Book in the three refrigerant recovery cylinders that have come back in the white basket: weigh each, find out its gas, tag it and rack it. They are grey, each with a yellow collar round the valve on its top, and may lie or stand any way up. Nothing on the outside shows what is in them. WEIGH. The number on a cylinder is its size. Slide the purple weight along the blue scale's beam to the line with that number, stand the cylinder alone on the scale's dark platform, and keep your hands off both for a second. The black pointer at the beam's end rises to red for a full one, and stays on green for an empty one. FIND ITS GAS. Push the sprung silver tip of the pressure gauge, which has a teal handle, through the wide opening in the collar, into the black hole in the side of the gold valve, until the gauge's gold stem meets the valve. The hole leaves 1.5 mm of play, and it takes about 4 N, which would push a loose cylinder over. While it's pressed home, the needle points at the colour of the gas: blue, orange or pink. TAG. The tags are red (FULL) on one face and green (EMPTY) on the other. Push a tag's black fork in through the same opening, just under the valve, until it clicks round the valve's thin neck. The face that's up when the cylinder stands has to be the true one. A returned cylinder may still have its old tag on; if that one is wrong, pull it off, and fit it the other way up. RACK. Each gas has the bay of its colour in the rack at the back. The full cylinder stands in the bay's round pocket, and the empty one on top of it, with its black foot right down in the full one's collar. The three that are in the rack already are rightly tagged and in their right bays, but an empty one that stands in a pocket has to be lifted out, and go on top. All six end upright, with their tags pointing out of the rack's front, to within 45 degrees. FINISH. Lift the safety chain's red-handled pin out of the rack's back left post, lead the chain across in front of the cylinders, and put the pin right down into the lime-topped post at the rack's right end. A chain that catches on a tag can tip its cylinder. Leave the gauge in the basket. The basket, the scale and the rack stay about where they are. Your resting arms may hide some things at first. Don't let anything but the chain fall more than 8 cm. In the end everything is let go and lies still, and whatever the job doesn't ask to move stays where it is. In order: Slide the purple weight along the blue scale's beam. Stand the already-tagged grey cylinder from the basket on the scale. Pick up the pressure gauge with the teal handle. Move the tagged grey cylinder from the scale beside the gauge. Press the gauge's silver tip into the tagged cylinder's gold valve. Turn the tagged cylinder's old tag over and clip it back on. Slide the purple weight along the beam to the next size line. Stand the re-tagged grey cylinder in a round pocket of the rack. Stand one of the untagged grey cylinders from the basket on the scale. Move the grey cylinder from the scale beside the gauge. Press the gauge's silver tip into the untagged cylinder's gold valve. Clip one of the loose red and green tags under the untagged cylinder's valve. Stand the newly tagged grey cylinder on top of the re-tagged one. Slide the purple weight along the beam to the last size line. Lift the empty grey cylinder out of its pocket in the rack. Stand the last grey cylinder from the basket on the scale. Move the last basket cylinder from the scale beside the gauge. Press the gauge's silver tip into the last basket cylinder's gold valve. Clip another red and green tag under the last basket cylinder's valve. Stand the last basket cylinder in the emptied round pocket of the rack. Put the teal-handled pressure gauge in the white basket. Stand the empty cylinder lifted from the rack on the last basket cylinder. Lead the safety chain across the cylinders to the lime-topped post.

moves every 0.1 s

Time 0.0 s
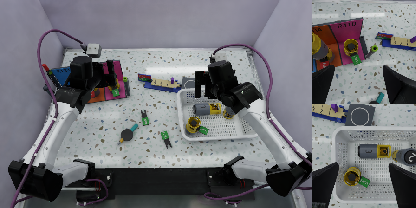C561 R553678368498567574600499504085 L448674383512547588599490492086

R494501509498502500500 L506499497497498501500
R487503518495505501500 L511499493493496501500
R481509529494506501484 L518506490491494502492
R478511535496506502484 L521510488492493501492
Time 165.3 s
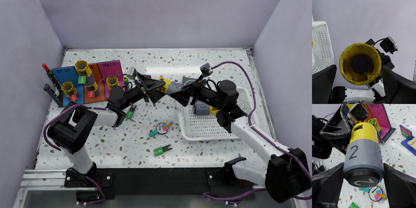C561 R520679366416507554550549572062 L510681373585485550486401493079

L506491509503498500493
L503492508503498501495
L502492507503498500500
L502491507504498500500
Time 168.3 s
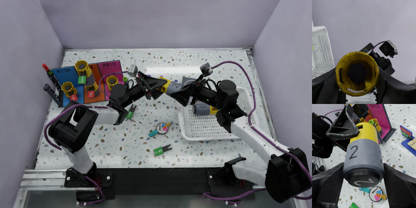C561 R520679366416507554550549572062 L512680375584484552487401490056

R501501499500500500524
R500501499500500500524
R501501499500500500522
R501506499 L499494501502498498490
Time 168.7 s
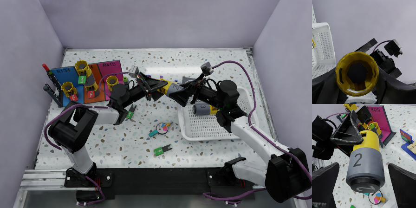C561 R519677367416504554549547573084 L512682374586487550489401493056

R501508498496500499500 L498491502503498497490
R501508498496500499500 L498491502503497497490
R501508498496500499500 L497491502503497497490
R510508493497501498500 L498492501503498498490
R520507489497501498500 L498493502503498498490
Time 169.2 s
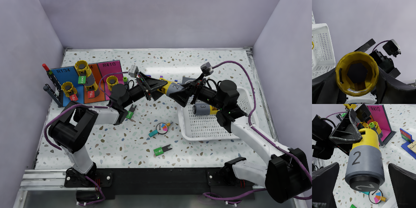C561 R520677366416505554549548573084 L512681375585486550488401492056

R527505484497501499500 L489494508504498502490
R530504482 L480495515506498505490
R519507485497499499500 L475495519508499510490
R509511489496498498500 L472493522509500513490
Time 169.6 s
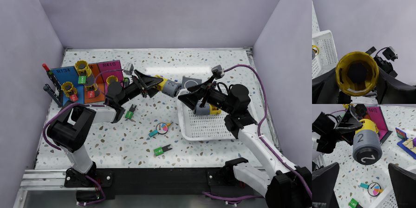C561 R528675362417503556551547572084 L506681380583487554492401487056

R502514494496498498500 L480489519510503515490
R501514497496498498500 L488488515511505517490
R502513498497499498500 L496492512510506518490
R502511499497499498500 L500497511508506519490
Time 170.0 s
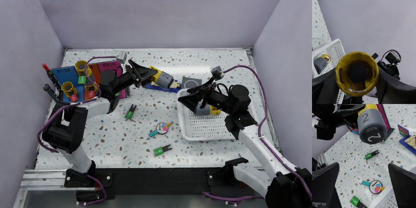C561 R528676361416505555550548572084 L501676387584490553505403474056

R502510500 L504500510507505519490
R502507501 L507500510506504518490
R501504501 L512499509507504518490
R500502500 L517499508506504518490
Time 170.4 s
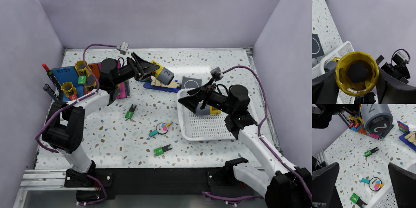C561 R528678361416507554550549571084 L502673392586498552519408465056

L521500508507504519490
L526504508506504520490
L531510509505503521490
L533516513504502522490
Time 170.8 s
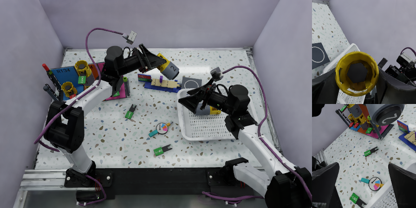C561 R528678361416507554550549571084 L509667395587503549530417452056

L534522515504501523490
L535522515504500524490
L538522514505500524490
L540521512507500525490
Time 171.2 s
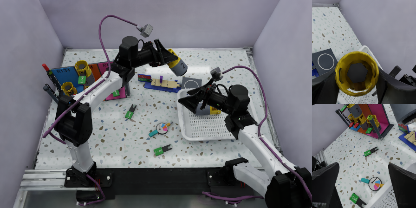C561 R528678361416507554550549571084 L520667401585513551544429446056

L543523512508500526490
L543527511509500527490
L530527507505500522490
L527532507506500522490
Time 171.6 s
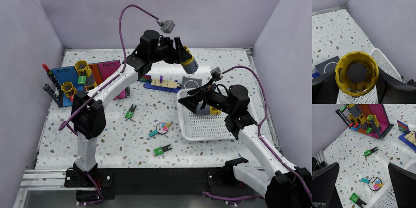C561 R528678361416507554550549571084 L533669404581523554556445439056

L527535507506500523490
L523527507506501519490
L527532505508502521490
L526539501508502523490
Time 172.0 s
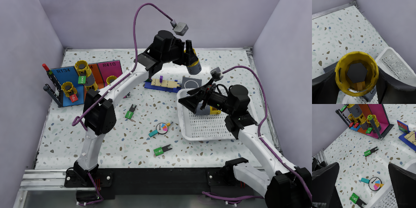C561 R528678361416507554550549571084 L541675408576531557565460435056

L520533502507502519490
L519540502508502520490
L517547500507502521490
L514540502508501518490
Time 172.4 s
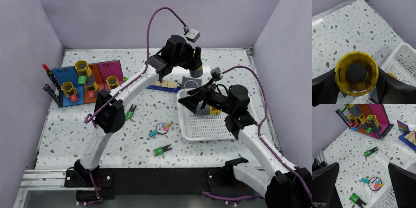C561 R528678361416507554550549571084 L547685410571538560570476432056

L513542501508502517490
L509541499507502516490
L507536499507502514490
L506533499505502511490
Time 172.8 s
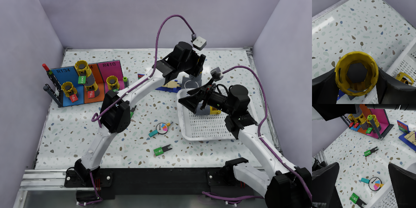C561 R528678361416507554550549571084 L549693410566542562572489431056

L505533499504502509490
L504528498502503507490
L504528497502503507490
L505527496502503507490
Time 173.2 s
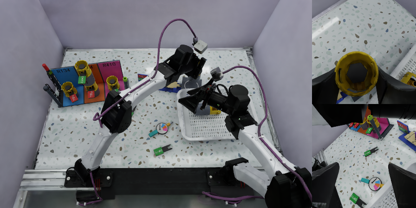C561 R528678361416507554550549571084 L549697411564543564572494431056

L506527496502503506490
L506524495501503506490
L507524494500503505490
L506525494500503506490
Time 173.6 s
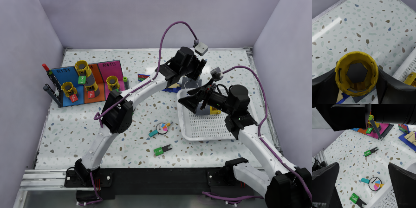C561 R528678361416507554550549571084 L549699411563543565572498431056

L506526495500503506490
L505527494500503506490
L505526494500503505490
L504524494499503505490
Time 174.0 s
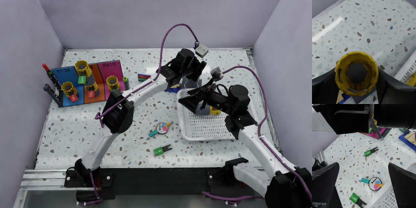C561 R528678361416507554550549571084 L550702411562544565572500431056

L505519494499503504490
L505515494500503504490
L505515494499503503490
L505515494499503503490
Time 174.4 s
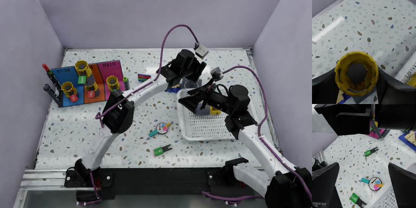C561 R528678361416507554550549571084 L550703411562544565572500431056

L505515494499503503490
L503514495499502503490
L501510497499502502490
L500504499
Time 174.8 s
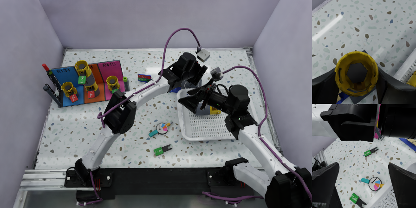C561 R528678361416507554550549571084 L551707410562546564571502429056

L499498501
L499495501
L499496501
L499496501
L499496501
L499496501
L499496501
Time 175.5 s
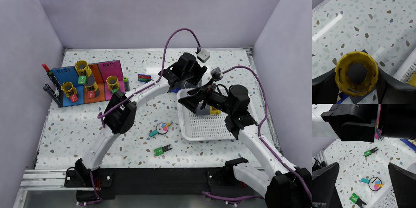C561 R528678361416507554550549571084 L551708409562546563570502429056

L500496500
L500496500
R507502502498504496500 L500502500
R514503504496508492500 L500508500
R520505505494512488500 L500512500
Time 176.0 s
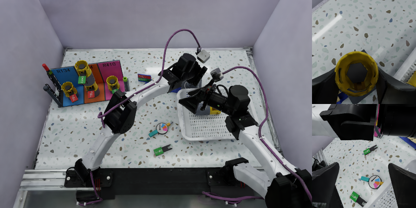C561 R529679360418511556553549569084 L551709409562546563570502429056

R524503508493514485500 L500513500501500500490
R527503510493516483500 L501508501
R528508510491516482500 L500507501
R528512508490516481500 L499507500
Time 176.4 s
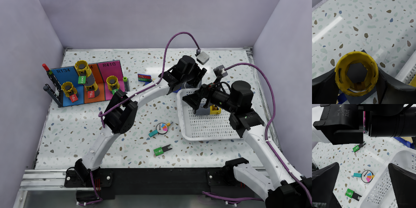C561 R535679363428524565567545559084 L552711410563544564570502429056

R528512506490516481500 L498507499
R529511505490516481500 L498507498
R529511505490516481500 L497507498
R528511505490515481500 L497508499499499502530
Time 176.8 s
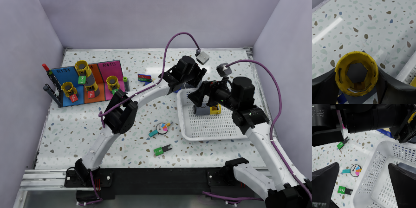C561 R542680365443539573581538543084 L552710410564543564570502429057

R528511505489515481500 L497507499499499502530
R527510504490514481500 L497508498499499503526
R528509504490514481500 L495509498498499503500
R529508503490514480500 L487501490498499504500
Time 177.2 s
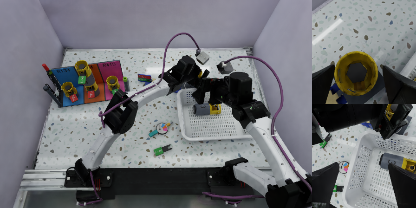C561 R549683367460553575591529529084 L552711410564543564570502429085

R529507503490515480500 L480491483498499503500
R529506503491515480500 L475477477
R530506502491515481500 L475456476
R531505502491515481500 L482446482
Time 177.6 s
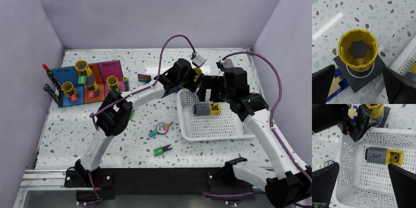C561 R554685369477563574597517516084 L546711404562547563570503429085

R531504502491515481500 L489444489502501498500
R523501500493511485500 L491447492501502499496
R516500498495507490500 L489451491
R510499497497504494500 L488452490
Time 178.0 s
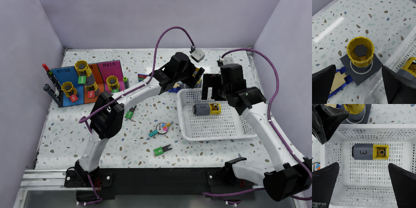C561 R560687370494570571600504504084 L543696402563544564570503429082

R507497497499503496500 L484449481499504500493
R505495499499502497500 L481448474500505498493
R504495499500502497500 L477450468500505498495
R502496499 L473464462500505499493
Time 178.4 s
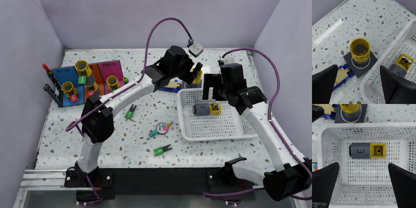C561 R562686370497570571600502502084 L538681396566541563568503427075

R501498500 L471482458499505500493
L472498455498506501495
L482503468498505501500
L484502472500505499494
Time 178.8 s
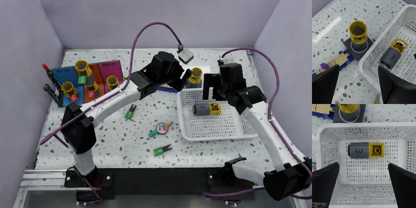C561 R562686369498570571600501502084 L528680385566544561566503425068

L485502472501505497494
L479509464500505498495
L485501472501505497500
L488498474502505496493
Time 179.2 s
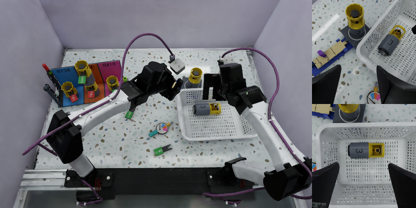C561 R562686369498570571600501502084 L520685377567545559565502424063

L489502473503505495493
L483515467501505497495
L489512473501504498500
L491509475502505497494
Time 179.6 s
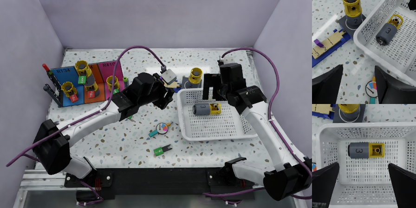C561 R562686369498570571600501502084 L513689369569544558564502423057

L492509476502505496494
L486520470501505497495
L491515475500505498500
L493513477501505497493
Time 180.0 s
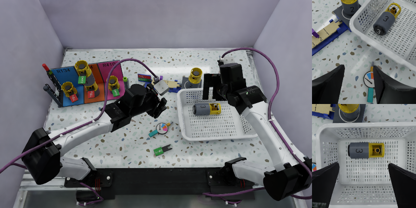C561 R562686369498570571600501502084 L508695362570543557562502422051

L494515477502505496493
L488526472501505497495
L492520477500505498500
R496501505499503501500 L494517480501505497500
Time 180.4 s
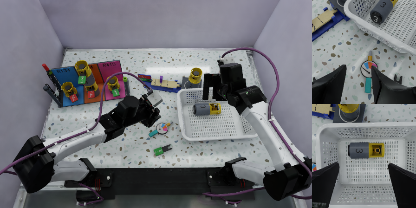C561 R562686369498570571600501502084 L502703354572542555560502420045

R492503511498507501500 L496518481502505497500
R489505515498510501500 L491529475501505497500
R492505511498509500500 L494523480500505498500
R492506515498511500500 L496522482501505497500
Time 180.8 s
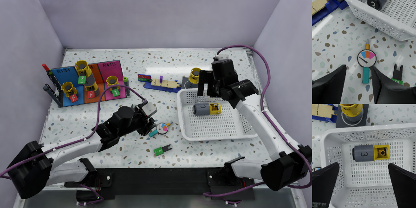C561 R558688374501572569600502496084 L497711348573541554559501419045

R490504520499512500500 L498521485502505496500
R486505526499512500500 L495530482502506497500
R483512529498512499500 L496529485501505498500
R483513531498513499500 L500522490502505497500
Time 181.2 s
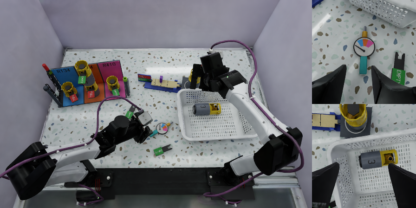C561 R553689381506574567599503489084 L494721344575541552557501418045

R482512533499514499500 L503516495502504496500
R484512533499514500500 L504516497501504497500
R489513529498514499500 L504514498500504498500
R494513524498513499500 L506510499501504498500
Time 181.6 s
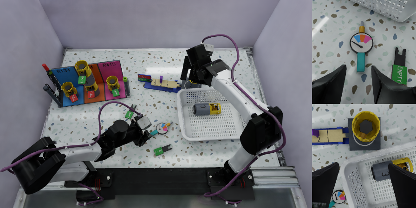C561 R545694394513575565597504476084 L494726342577538551554501416045

R497512518498511498500 L505507499501503498500
R500509507498508498500 L504507499
R503508504498506497500 L503505499
R505508502498506497500 L503504499
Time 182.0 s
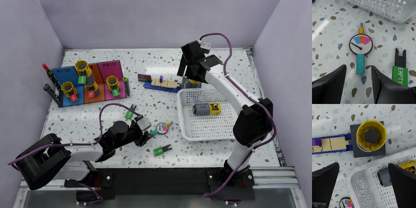C561 R543696399516575564595505470084 L494727342578536551554502416045

R505509504498505497500 L502505498
R506511504497505497500 L501506497498502501500
R507511503497505497500 L501508497497502502500
R507509503497505497500 L501507497497502502500
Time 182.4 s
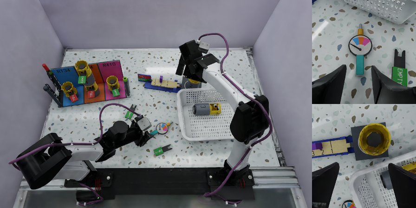C561 R542699401517576562594505467084 L495727342579536550553502415045

R508508503498505496500 L500505498
R508507502498505496500 L500502500
R509507500498504496500
R509505498498503496500
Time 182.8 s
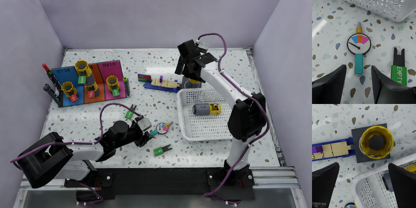C561 R542700403519576562594505465084 L495728342579537549552501415045

R509503497498503496500
R509502497498503496500
R509502497498503496500
R509503496498502496500 L501498501
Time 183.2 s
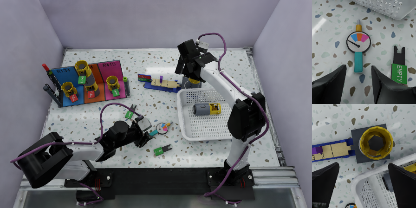C561 R542700403520576562593504464084 L494729341579538548552501415045

R508504496498502497500 L501498502
R506503497498501498500 L502497502
R505503497 L502496502
R503503498 L502496502
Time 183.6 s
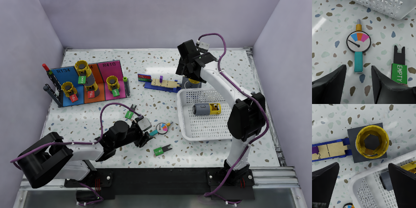C561 R543700402522577560593502464084 L494729341579538548552501415045

R502502499 L502497502
R502502500 L501498501
R501502500
R501502500
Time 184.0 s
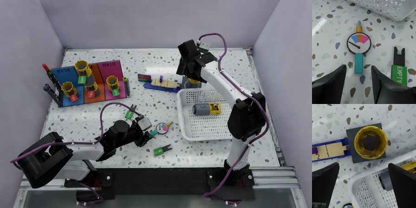C561 R544700402523577560593502463084 L495728342579538548552501415045

hold
hold
R499502499
R499502499
R499502499
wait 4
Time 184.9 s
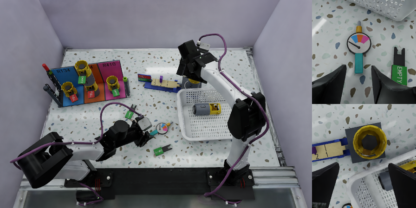C561 R544701402523577560593501463084 L495728342579538548552501415045

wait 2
R506504507501502500500 L502506501
R514509513501504500500 L504511503
R517515519501505500500 L505516504500500500495
R518520522500505500500 L506516506501500499495
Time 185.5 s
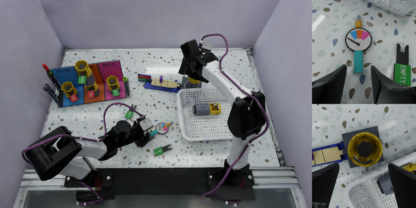C561 R548704404525577559591501459084 L495733342578541547552500415043

R512521521 L507510507503500497495
R507519519 L507506507504500496500
R503512515502498500494 L507502506504500496500
R501508512502498501494 L506499505504500496500
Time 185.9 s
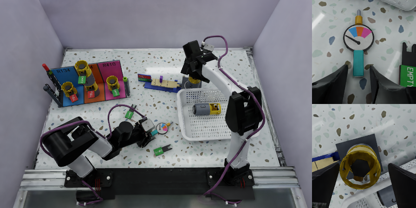C561 R551709409528577557590500456084 L496738343578542547552500415040

R499503509502498501489 L505498504504500496500
R498501507501498501492 L504499504503500497500
R498501505501498501488 L502498503503500497492
R498500504500498501492 L501498502502500498492
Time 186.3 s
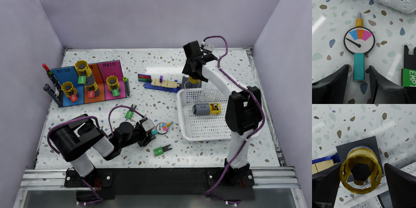C561 R551710410527577558590501457068 L498739344579539548552500415035

R498500504500498501495 L500498501501500499494
R498500503
R499499503
R499498503
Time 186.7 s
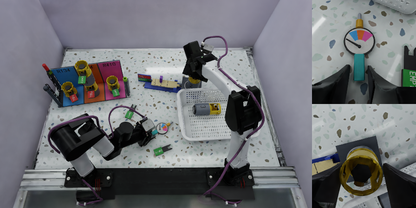C561 R551711410527577558591500458066 L498739344579538548552500415032

R499496503501499501476 L500498499501500499493
R498496503502499500476 L500499499501500499493
R499496502502500500482 L500499499501500499495
R500497501501500500487
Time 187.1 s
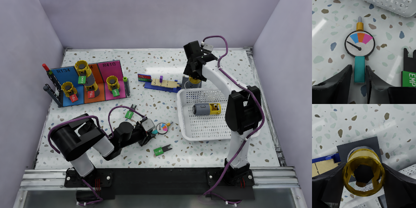C561 R551711410525577558591501459056 L498737345579536549552501415026

R500497501501501500487 L498503499
R500497501501501500487 L497504498
R498483500 L497505498499500502474
R496469499 L497504498499500502474
